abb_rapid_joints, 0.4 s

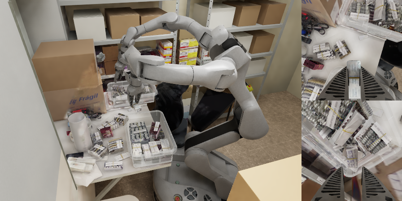R joints 65 -40 -138 -69 -21 39 39, 671 -341 176, 34 -10 -94, 28 96 0, 55. L joints -52 26 104 -95 -142 60 42, 476 -31 178, 15 -18 -97, -73 -68 1, 32. Camera 219 1010 932, 11 -82 -56, -99 -14 0
T_ROB_R: MoveAbsJ [65.0,-40.1,-138.0,-69.1,-20.8,38.9,39.1], vmax, fine, tool0;
T_ROB_R: g_MoveTo 54.7;
T_ROB_L: MoveAbsJ [-52.1,26.0,103.9,-95.2,-142.2,59.7,42.2], vmax, fine, tool0;
T_ROB_L: g_MoveTo 32.3;

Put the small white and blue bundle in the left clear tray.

T_ROB_R: g_MoveTo 55.7;
T_ROB_L: MoveAbsJ [-54.0,37.8,108.6,-109.8,-150.4,46.6,53.1], vmax, fine, tool0;
T_ROB_L: g_MoveTo 27.2;
